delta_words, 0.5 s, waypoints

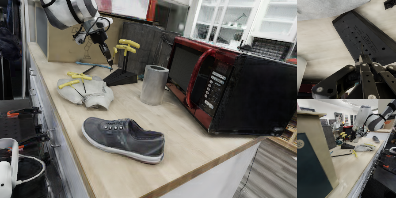R -158 201 887, 45 87 21, -39 -2 92, 3. Camera 307, 7 38 92, 98 -18 0

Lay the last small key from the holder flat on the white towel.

R left 50 up 23 near 44 tipnear 15 ccw 12 tipleft 9 close 3
